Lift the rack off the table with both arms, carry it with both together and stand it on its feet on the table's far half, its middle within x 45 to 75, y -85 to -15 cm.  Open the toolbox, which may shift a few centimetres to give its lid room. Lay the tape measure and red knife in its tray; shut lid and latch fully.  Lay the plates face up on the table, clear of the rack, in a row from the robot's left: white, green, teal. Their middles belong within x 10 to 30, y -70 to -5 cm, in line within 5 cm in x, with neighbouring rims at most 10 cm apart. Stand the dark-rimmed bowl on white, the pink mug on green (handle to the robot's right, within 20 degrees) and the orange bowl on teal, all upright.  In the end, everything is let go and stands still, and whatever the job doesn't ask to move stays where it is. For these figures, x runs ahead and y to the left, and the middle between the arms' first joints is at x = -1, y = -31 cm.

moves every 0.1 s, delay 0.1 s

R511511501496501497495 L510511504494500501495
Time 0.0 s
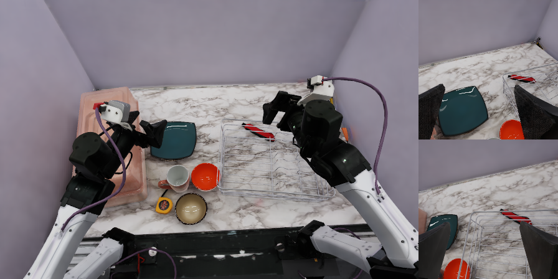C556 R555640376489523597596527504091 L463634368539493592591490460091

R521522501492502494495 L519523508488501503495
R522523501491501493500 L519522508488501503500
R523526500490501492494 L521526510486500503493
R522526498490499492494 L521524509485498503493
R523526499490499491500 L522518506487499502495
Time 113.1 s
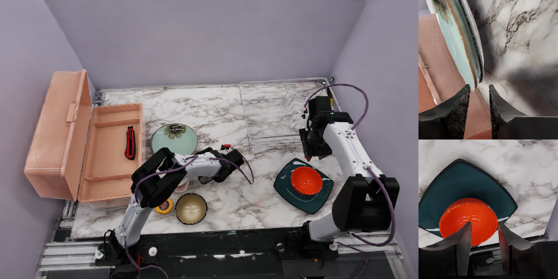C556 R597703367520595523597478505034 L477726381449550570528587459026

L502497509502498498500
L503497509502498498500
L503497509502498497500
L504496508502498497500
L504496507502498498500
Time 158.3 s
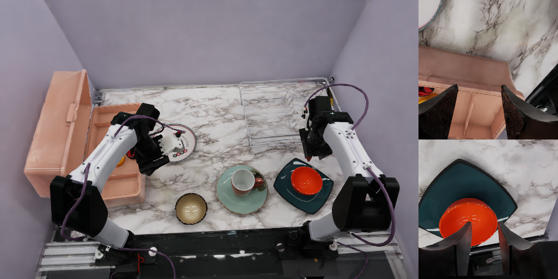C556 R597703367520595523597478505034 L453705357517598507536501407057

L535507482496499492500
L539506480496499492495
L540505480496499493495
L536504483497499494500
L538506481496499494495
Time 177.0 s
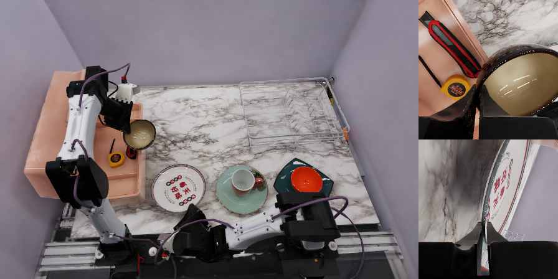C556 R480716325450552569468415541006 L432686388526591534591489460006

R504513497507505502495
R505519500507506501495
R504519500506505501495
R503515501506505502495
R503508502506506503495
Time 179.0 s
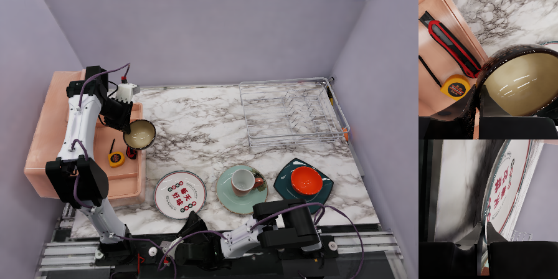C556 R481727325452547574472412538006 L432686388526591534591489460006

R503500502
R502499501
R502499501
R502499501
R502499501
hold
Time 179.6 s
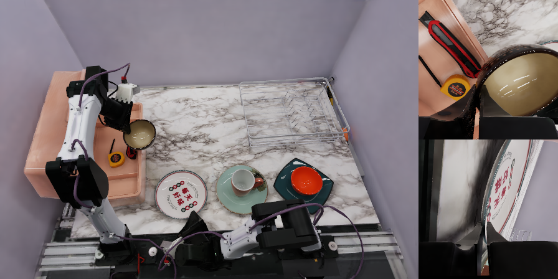C556 R482727325453547575472412538005 L432686388526591534591489460006

hold
hold
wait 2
R500499500500500500518 L512501491499506501494
R500499500500500500518 L524502481497512502494
R499500500500500500515 L524502481497512502494
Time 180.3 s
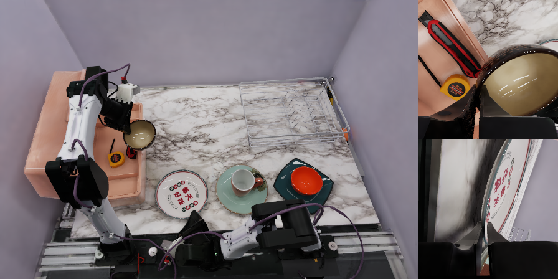C556 R483726326455545577474411536021 L433688386526591532591488459006

R497503497497497500500 L532500477498516502494
R496505496496496499500 L535500475498518502494
R496505496496496499500 L532502475498517502494
R496505496496496499500 L535507475497520502494
R496504496497497499500 L534512476497522502494
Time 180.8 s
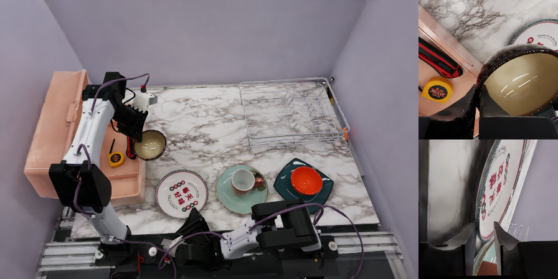C556 R483726326454545577474411536022 L446689378530593522581488442006

R498503497498498499500 L525511482498518501494
R504500490499496499500 L526515482498519501494
R510498482500494498500 L528516483499521501494
R511497482500494498500 L526514485500519500494
R509489483500496499500 L531514482500519500494
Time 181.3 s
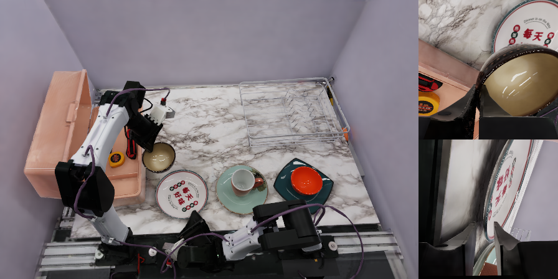C556 R484727322451547573470412536022 L457697370531595509565486426006

R508482488 L530514481500517500494
R510479490500502500500 L534515477500518500494
R511477492500504501500 L535518474499519500494
R511477495499506501500 L533521474499519500494
R509475498500508502500 L529522475498518500494
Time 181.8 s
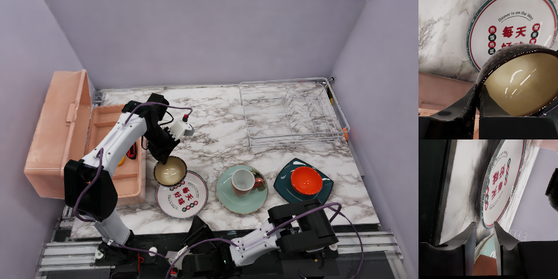C556 R486722317449549571469413537022 L467703361531595501550484415006

R508470501496511506505 L522529482499516500494
R509466503492514509505 L516536489499514500494
R509472504493512508500 L510529495499510500494
R512475510489513510506 L507527500500507500494
R515480514486513510506 L507527502500505499494
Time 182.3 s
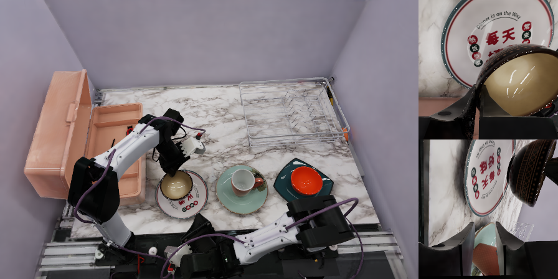C556 R488712317452551571479414547028 L473714355530595494536483408006

R521479524483515511509 L505532500499504500494
R523475530481516513506 L504534498498503501494
R518481524485512510500 L505526499498503501494
R518485523486510508505 L505518500498503500494
R520489524486509506505 L505511499498503500494
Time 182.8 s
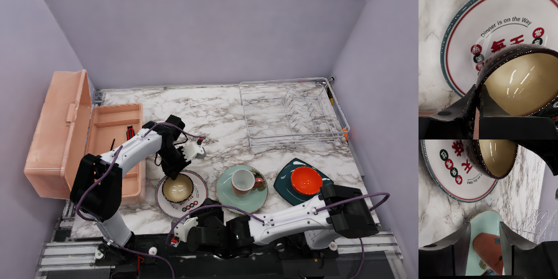C556 R496704327455558568499424564038 L473722355530595495535484408006

R518492522488508504500 L504509497498503501494
R521488526488510506505 L503508495497502501494
R522488525488510507505 L503508494497502501494
R522488527487510507500 L502508494497502501494
R526485530486513508505 L502507494497502501494
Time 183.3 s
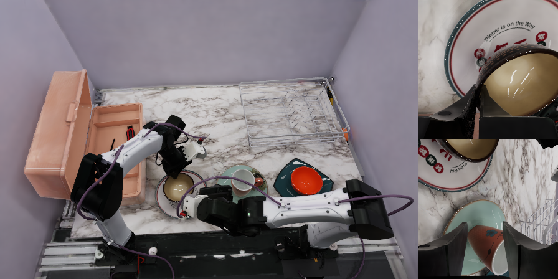C556 R505700339459564565513434574046 L474723355531595495534484407006

R525484528485515509500 L501505496497502501494
R516486518488511508500 L501502498
R516485516488513510500
R518486515487515510500 L501498500
R524484519486519512508 L501498500
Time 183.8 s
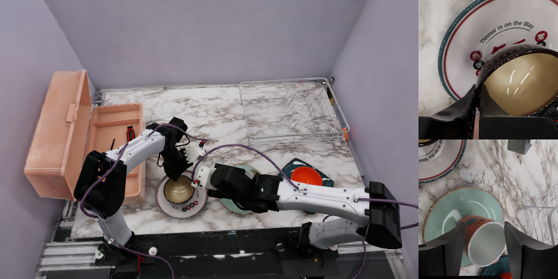C556 R515697348464571561531447579050 L474725354529595492533482407006

R527482522486522513508 L501498500
R529482520486522513510 L501498500
R529484519486522513505 L501498500
R531484520486522513508 L501498501
R532485520486523513505 L501498501
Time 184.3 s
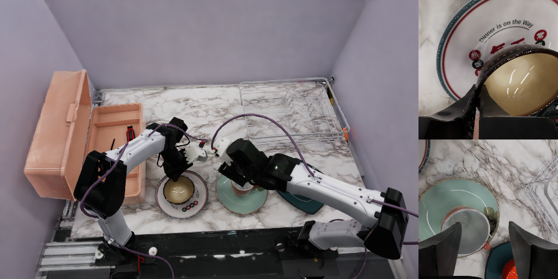C556 R528692359472575559559465573063 L474725354529595491533482407006

R533484520487522513509 L502498502
R533484520487522512506 L502498502
R521488513490515509500 L502498501
R518491512491513509505
R515495511491512507505
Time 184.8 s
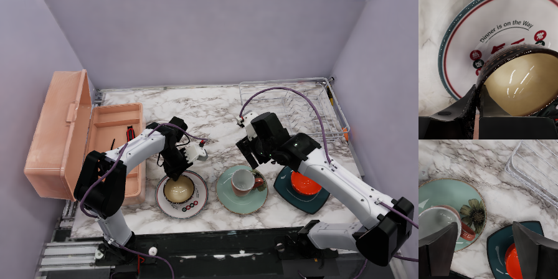C556 R542686367478578558580481557072 L474724354529595492532482407006

R516497513490512507500
R513496513492511506500
R509497511493508506500
R507497508494507505500
R507497509495507505500
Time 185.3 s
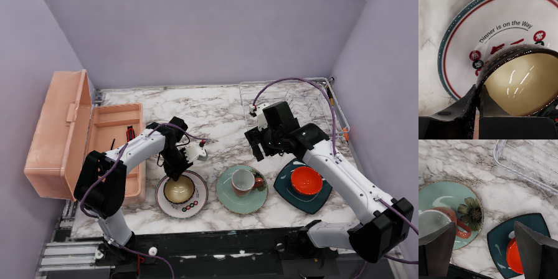C556 R549685370479581554587490548076 L474724354530595492532482407006

R506497509495506504500
R505497509496506504500
R505497509496506503500
R505497509496506503500
R505497508496505503500
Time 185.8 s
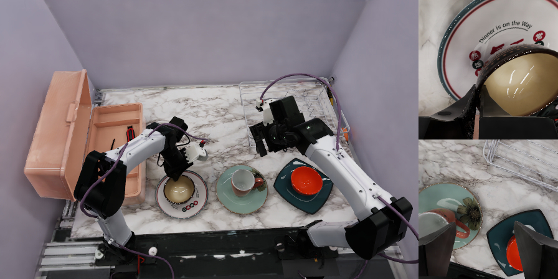C556 R552685372480582553590494543076 L474724354530595492532482407006

R503498507497504503500
R500500505497503502500
R498500504498502502500
R498500504498502501500
R498500505
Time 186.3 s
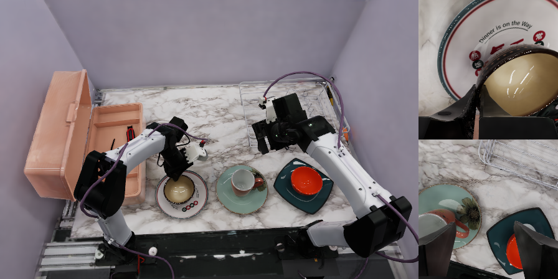C556 R553684372480583552591496541076 L474724354530595492532482407006

R499500504
R500499503
hold
hold
hold
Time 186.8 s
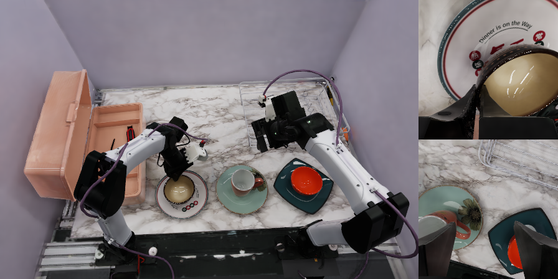C556 R552684374480583551592498540076 L474724354530595492532482407006

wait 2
L500502500
L500504500
L500504500
L500504500
L499504500500500500528
L499504499500500500528
L499504499500500500524
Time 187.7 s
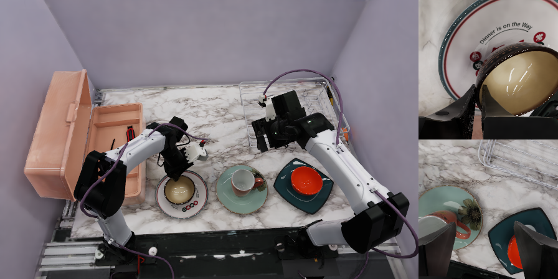C556 R552684373480583551592498540076 L475724354530595492532482407032

L498504500
L498502502
L499501502
L499501502
L498490504504499499500
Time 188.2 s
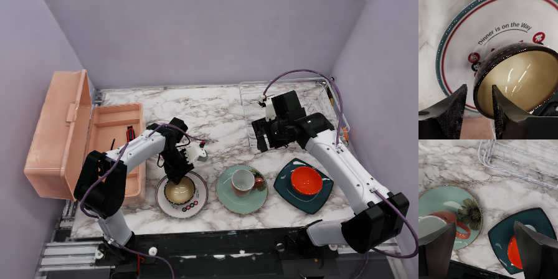C556 R552684373480583551592498540076 L475725354531595492532481407033

L497479506508498497500
L497467507508498497500
L496457508507498498500
L494454507501497501500
L492453507497496503500
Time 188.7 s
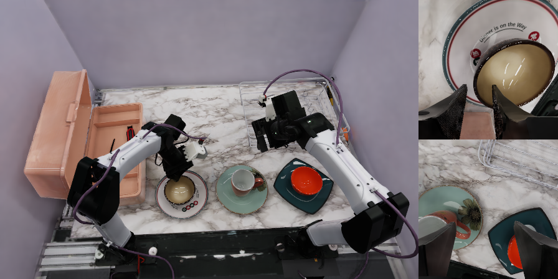C556 R552684373480583551592498540076 L476716356534594498532487406033

L483452506501490501500
L474456504504484500500
L463459504506481499506
L458454509511480498506
L455454513513481499505
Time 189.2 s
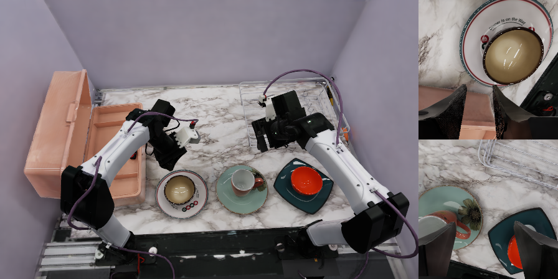C556 R552684373480583551592498540076 L468700360536593509545491411038

L456457516513482500500
L456458517514483501500
L455459518515482501500
L454458518517481502500
L455456518519480502500
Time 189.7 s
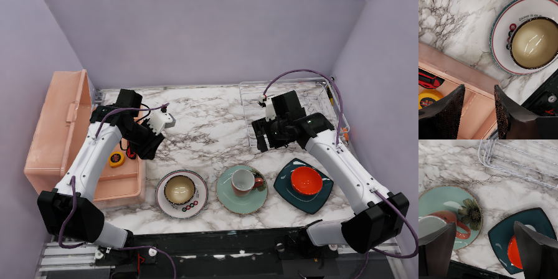C556 R552684373480583551592498540076 L452687367534589531564502423039

L458455518521479503500
L460455520523478503500
L460454522524478503505
L459452524525477502505
L456451525524477502505
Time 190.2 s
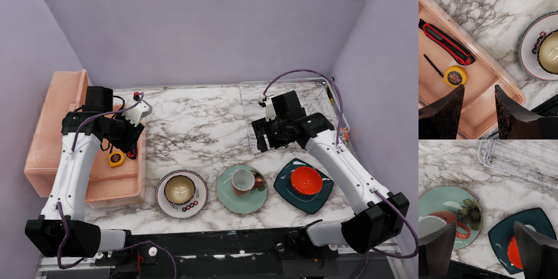C556 R552684373480583551592498540076 L437674371522581555580517442043

L454449525524477502500
L452447524523479502500
L450446522522480501500
L447446520521481501500
L446447519519483500500
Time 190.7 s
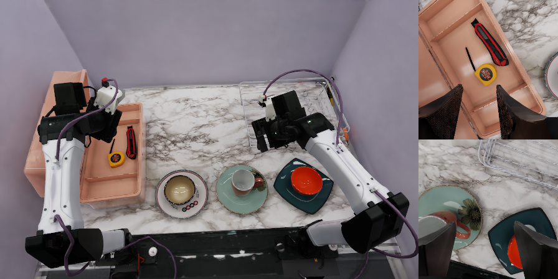C556 R552684373480583551592498540076 L419660377505568573591527469044

L453455518516486499505
L461465518513489498505
L471475516511492497500
L476478514509493498500
L483479512509495499500
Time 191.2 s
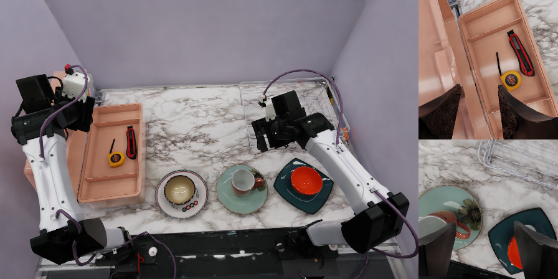C556 R552684373480583551592498540076 L405651380495560580595527486049

L484479512509494499500
L484483512509493499500
L483484512509492499500
L482486512509492499500
L482488511508492499500
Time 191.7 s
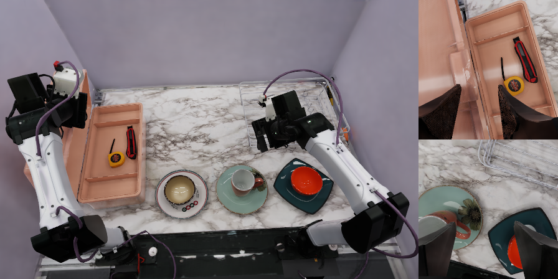C556 R552684373480583551592498540076 L401648382493556583597525492049

L481491511507492499500
L482493510506492499500
L485494509505494499500
L487495508504495500500
L489495507503496501500
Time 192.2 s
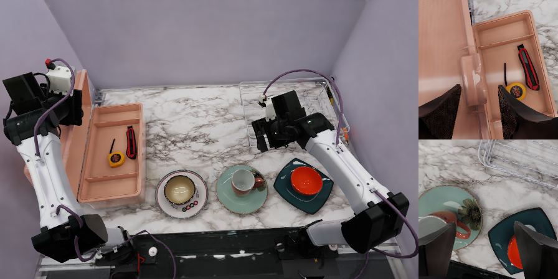C556 R552684373480583551592498540076 L398647383489553584597523498049

L490495507503496501500
L490496507503497501500
L490496507503497501500
L491496506503497501500
L493496503502497501500
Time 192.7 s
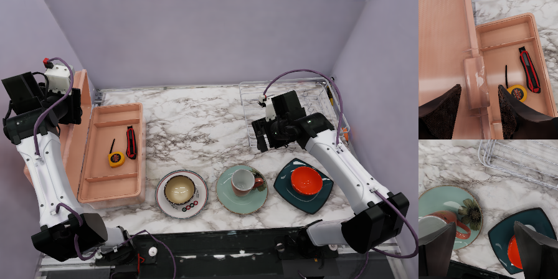C556 R552684373480583551592498540076 L397646385488551585597523500049

L496497501
L497498500
L498499499
hold
hold
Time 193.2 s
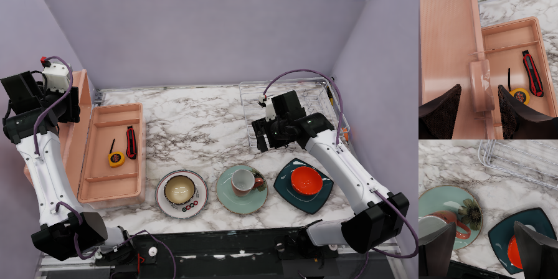C556 R552684373480583551592498540076 L396646385486550585597523502049

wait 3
L500506502
L499511504
L498517506500499500500
L497519507
L499510505
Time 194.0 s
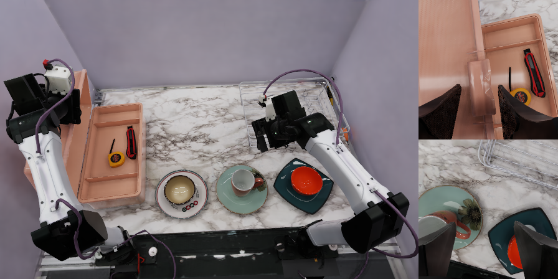C556 R552684373480583551592498540076 L394652386486553584597522502049

L500500503
L513502501501500506500
L524507501500500511500
L533511501499500516495
L536514500498500518495
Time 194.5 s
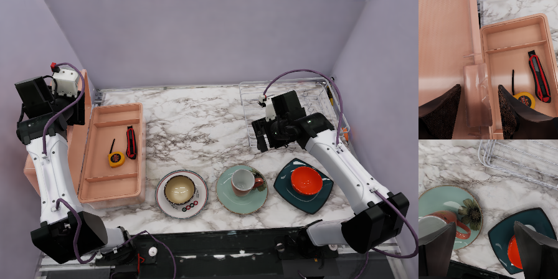C556 R552684373480583551592498540076 L398653388481549585595531503048

L532516500497499520500
L528517500497498521500
L526519500497497522500
L524520499498496523500
L523522499498496525500
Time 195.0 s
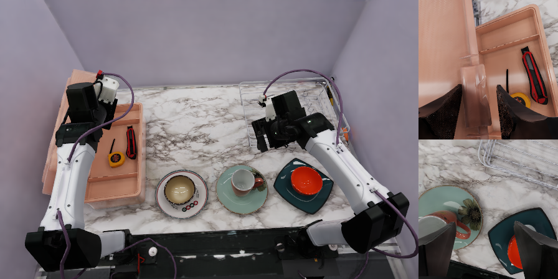C556 R552684373480583551592498540076 L414661390473547584586551499045

L521523499498495526500
L518525498498495528500
L517527499499494529500
L508518500500494522500
L506519501500494523500
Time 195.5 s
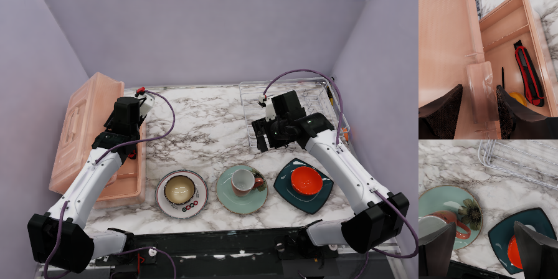C556 R552684373480583551592498540076 L427674391463542583568573493045

L506519501501494524500
L503514499502494521500
L505521498500495522500
L504521498500494523500
L505521498501494524500
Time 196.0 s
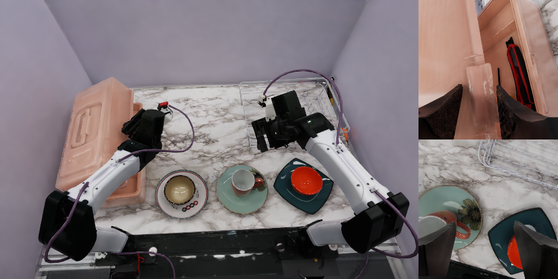C556 R552684373480583551592498540076 L432684393455534582551585492044

L504523498501494525500
L502520497501494524500
L501515497503494522500
L501509497504494520500
L502505497504494518500
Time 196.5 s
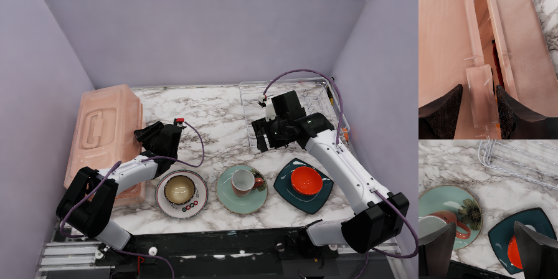C556 R552684373480583551592498540076 L436698393448526581529595488044

L504499497505494515500
L506495497505495512500
L511492497505496508500
L515492497504497506500
L522486498502498505505
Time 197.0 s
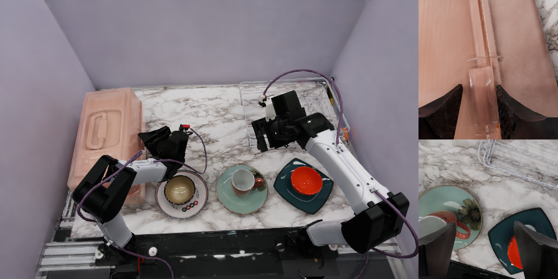C556 R552684373480583551592498540076 L438701393443518580517598490044

L527479500502497504505
L530469502503497502515
L529469499501497503512
L525473496498497504518
L523474494496498505511
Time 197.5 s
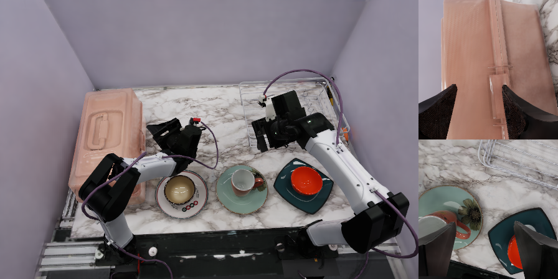C556 R552684374480583551592498540076 L450690396443514581518598496063

L514484494496498505507
L506493492496498506500
L500501492496498506500
L500501493496498505500
L501500494497498504500
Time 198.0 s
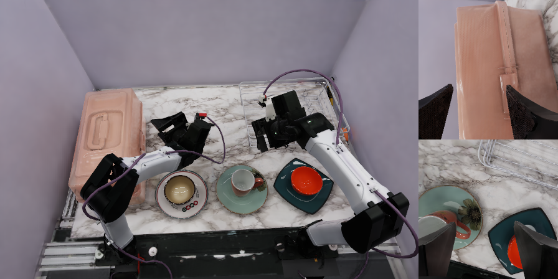C556 R552684374480583551592498540076 L453687396443515580517598494069

L501499495498498504500
L502498496499499503500
L502497497
L501497499
L501498500
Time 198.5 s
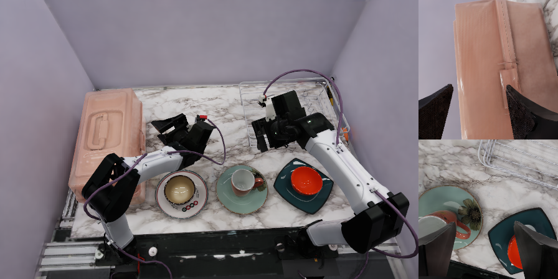C556 R552684374480583551592498540076 L453687395441515579513599491069

hold
hold
hold
hold
hold
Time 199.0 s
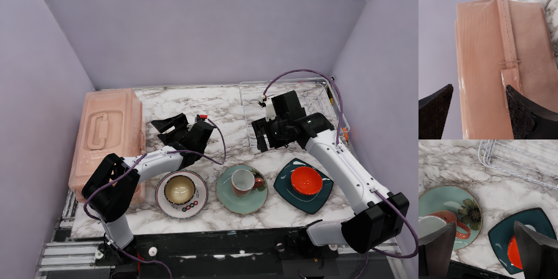C556 R552684374480583551592498540076 L453687395441514579513599492069

hold
hold
hold
hold
hold
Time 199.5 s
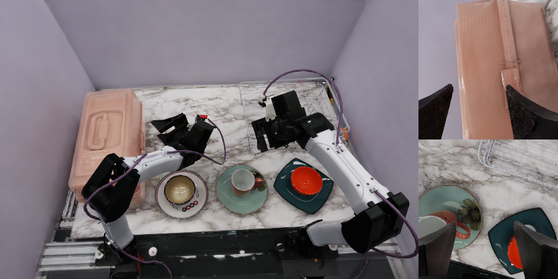C556 R552684374480583551592498540076 L453687395441514579513599492069

hold
hold
hold
hold
hold
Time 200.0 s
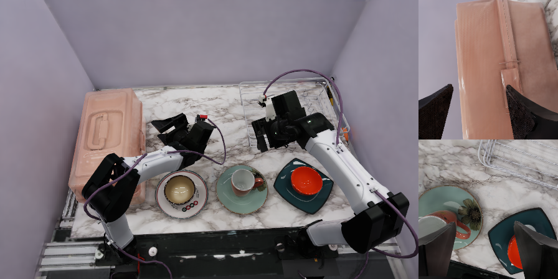C556 R552684374480583551592498540076 L453687395441514579513599492069

done
